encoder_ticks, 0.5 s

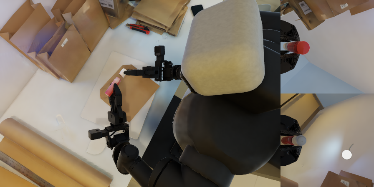R joints 19 -7 11 -96 -63 9 60, 357 -21 240, 59 64 49, 65 0 -76, 24. L joints 19 16 -7 -100 67 17 -58, 361 55 244, 54 -71 46, -64 1 77, 27. Camera 137 197 949, 15 -24 -96, -84 -54 0
2264,1964,2178,954,1336,2149,2729,24,2260,2225,1968,913,2811,2240,1387,27

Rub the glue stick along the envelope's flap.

2254,1892,2223,955,1266,2099,2715,0,2257,2265,1954,921,2847,2216,1385,0
